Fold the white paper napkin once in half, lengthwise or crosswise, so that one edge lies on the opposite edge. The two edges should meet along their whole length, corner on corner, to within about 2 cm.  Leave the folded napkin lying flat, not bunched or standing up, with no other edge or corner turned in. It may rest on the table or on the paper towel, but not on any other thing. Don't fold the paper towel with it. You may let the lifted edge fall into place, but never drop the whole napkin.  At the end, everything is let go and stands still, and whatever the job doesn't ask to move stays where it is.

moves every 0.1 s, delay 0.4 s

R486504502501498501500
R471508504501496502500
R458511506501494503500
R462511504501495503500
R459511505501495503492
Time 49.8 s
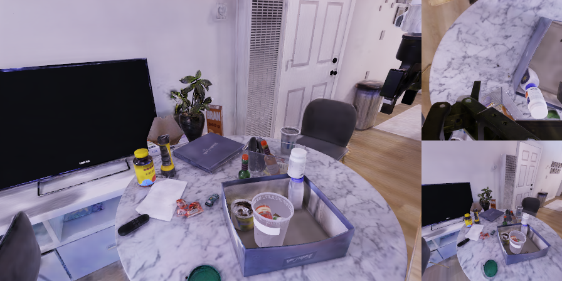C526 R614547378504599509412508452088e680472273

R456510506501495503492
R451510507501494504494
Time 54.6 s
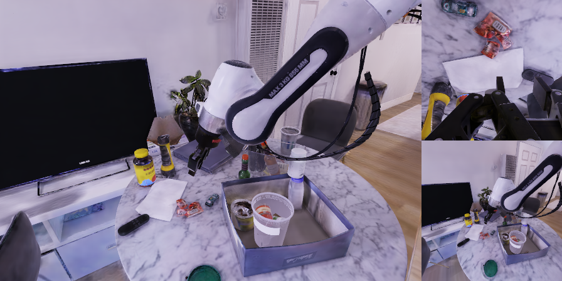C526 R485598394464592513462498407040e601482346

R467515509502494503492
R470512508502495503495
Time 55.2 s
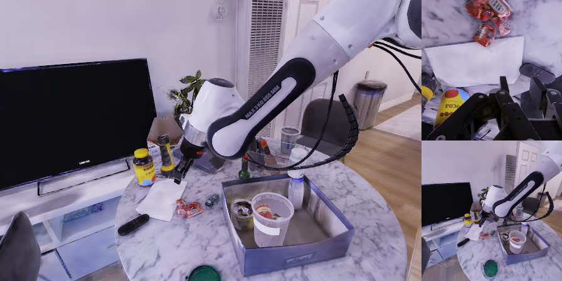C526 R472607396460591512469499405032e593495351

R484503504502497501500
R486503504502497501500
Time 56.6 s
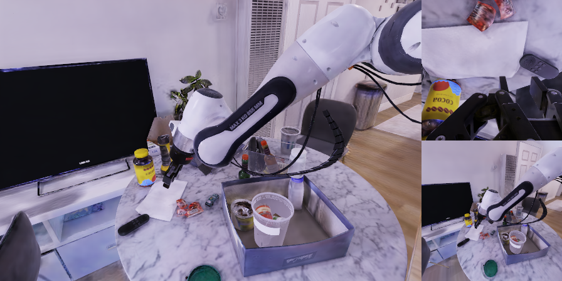C526 R462612398456589511474499403033e588505353

hold
hold
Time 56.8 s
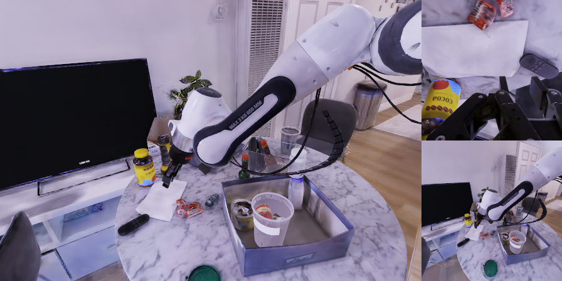C526 R462612398457589511475500403033e588505353

hold
hold
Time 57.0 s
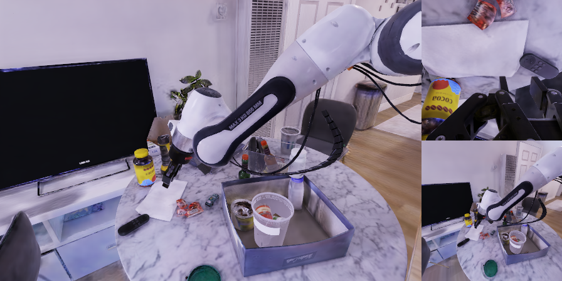C526 R462612398457589511475500403033e588506353

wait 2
R495514497501500503500
R490528495502500505500
R486535494502500506500
R482542493502501507500
R478543493503501508500
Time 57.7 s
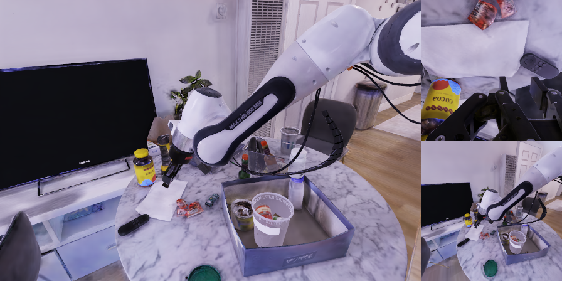C526 R462612398457589511475500403033e588506353

R477538495503501508500
R476537497504501508500
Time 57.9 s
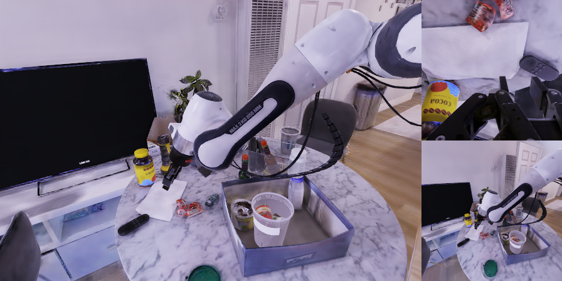C526 R461615397455589511475499403033e587508354

R477533499504501508500
R479529501504501507500
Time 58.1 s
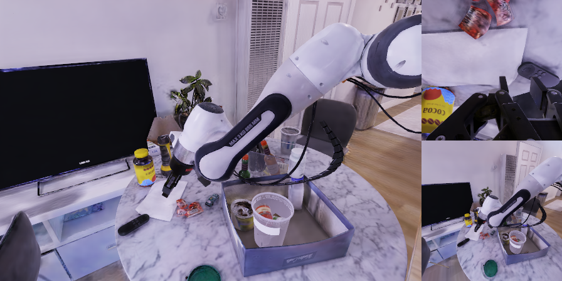C526 R460622396453588510476499403033e585513354

R482522502504501506500
R483517503504501504500
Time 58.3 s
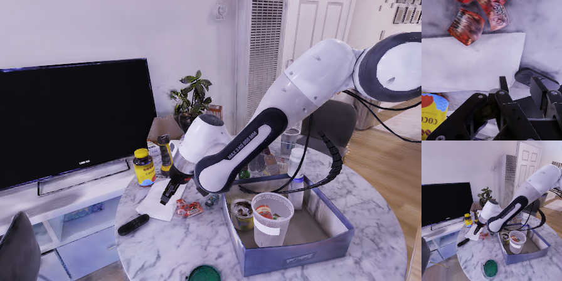C526 R458628394451586510476498403033e584518354

R483513504504501503500
R484510504504501503500
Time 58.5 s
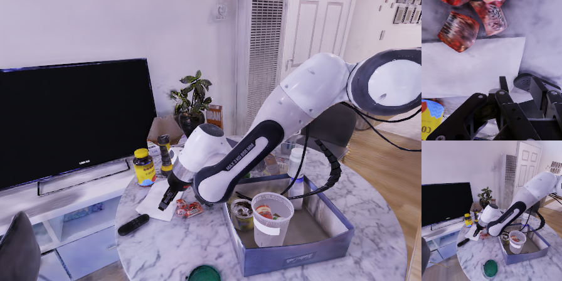C526 R456633393448585511476498403033e582524354

R487507503503501502500
R490507502503501501500
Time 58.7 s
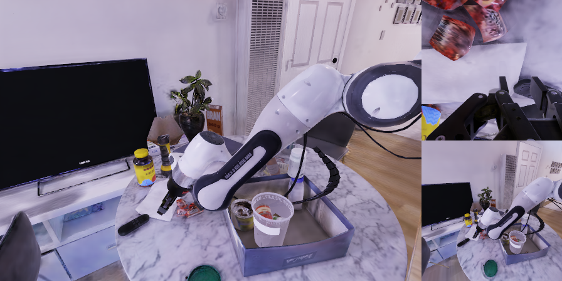C526 R454637393447584511476497403033e581529354

R491507502
R491508502
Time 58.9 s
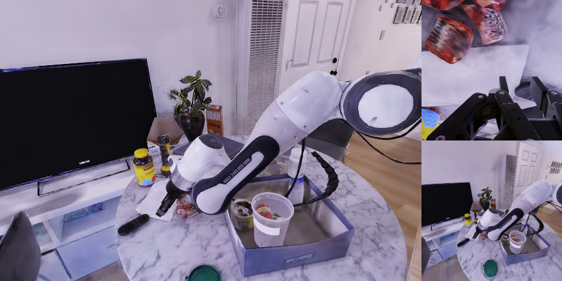C526 R452639393446583512476498403033e581532353

R491509501
R491509501
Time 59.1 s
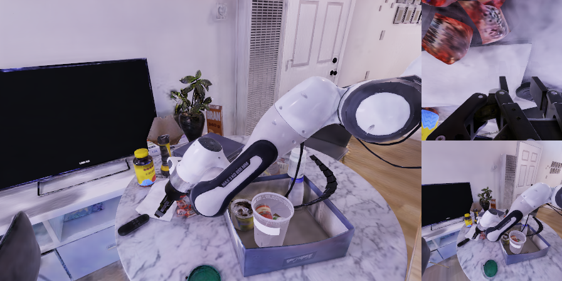C526 R451641394445583512476498403033e580535353

R492506500
R493504500
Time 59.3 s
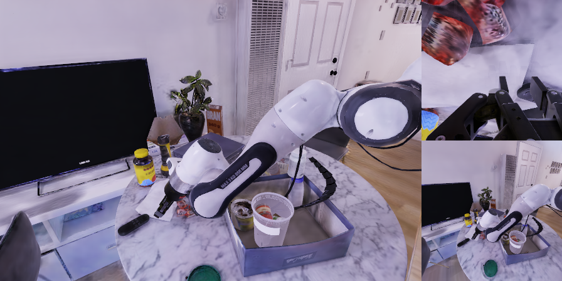C526 R450641394445582512475498403033e580537352

R495501499
R496500499
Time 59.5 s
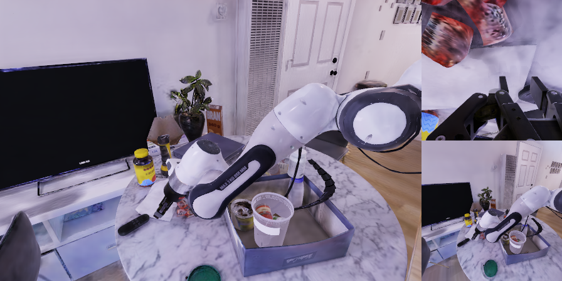C526 R450643394445582512475498403033e580539352

R496500498
R497500498
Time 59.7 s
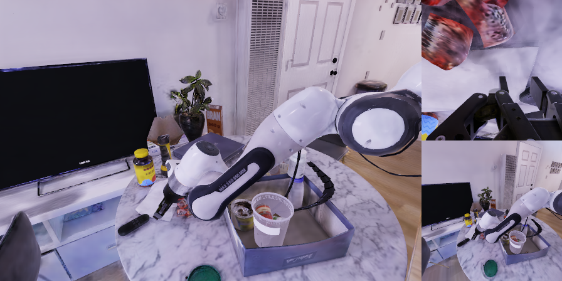C526 R449644395445582513475498403033e580541352

R497501497
R498501498
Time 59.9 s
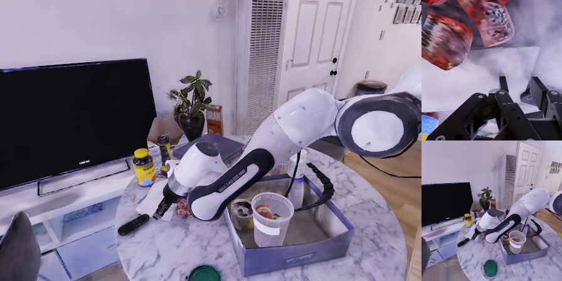C526 R449644395445582513475498403033e580541352

hold
hold
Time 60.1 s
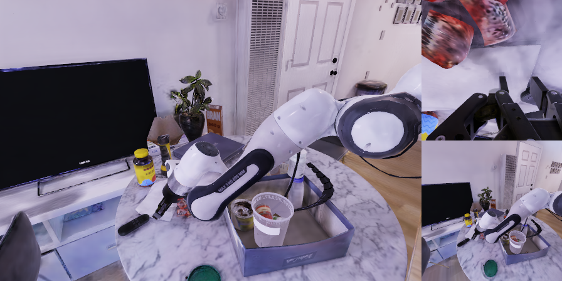C526 R448644395445582513475499403033e580542351

R501500502
hold
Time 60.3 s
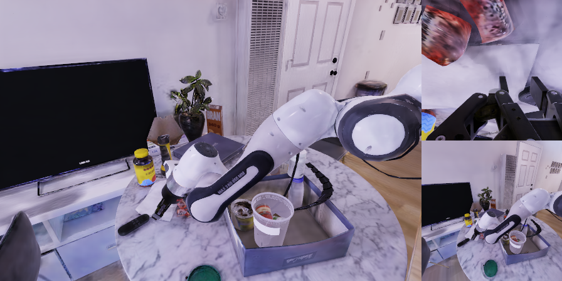C526 R448644394445582514476500403033e579542350

hold
hold
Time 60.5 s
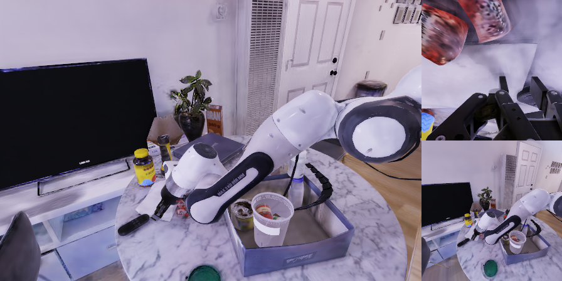C526 R448644394445582514476501403033e579542350

hold
R501500499500500500467
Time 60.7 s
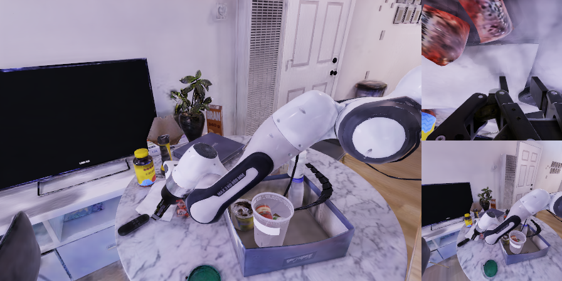C526 R448644394445582515475501403033e579542350

R501500499500500500467
R501500499500500500470
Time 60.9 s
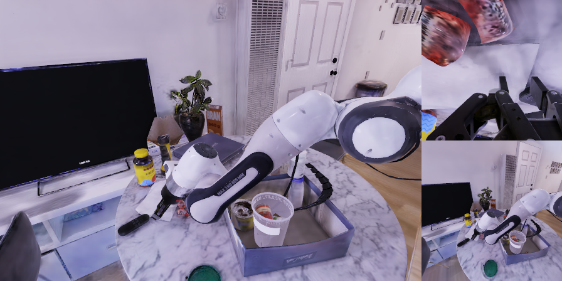C526 R448644395445582515475500403033e579542350

R501500499500500500480
R501500499500500500490
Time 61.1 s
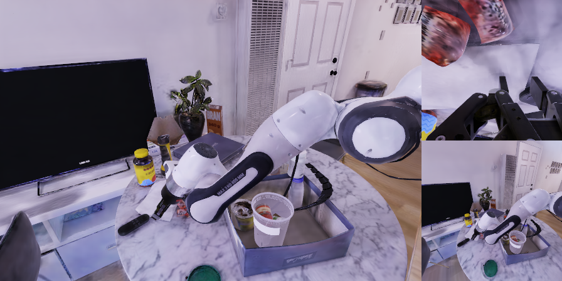C526 R448644395445582515475500403032e579542350

R501500499500500500491
R501500499500499500491
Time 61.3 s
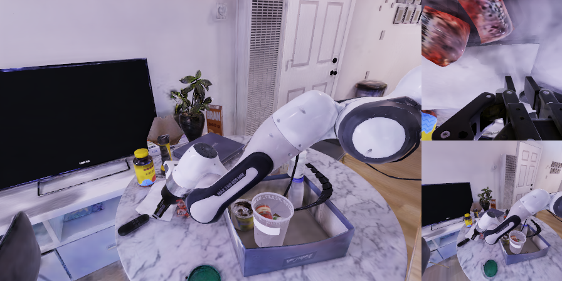C526 R448644395445582515475500403015e579542350

hold
hold
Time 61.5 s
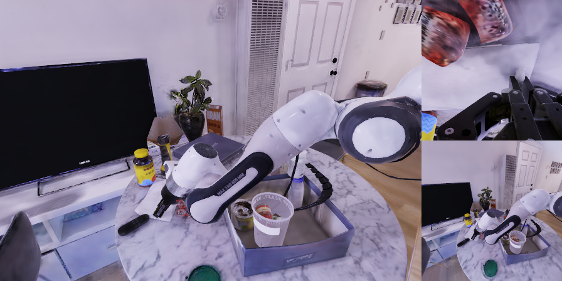C526 R448644395445582515475500403009e579542350

hold
hold
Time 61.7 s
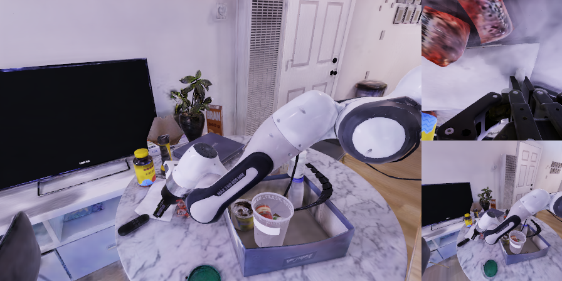C526 R448644394445582514475500403009e579542350

hold
hold
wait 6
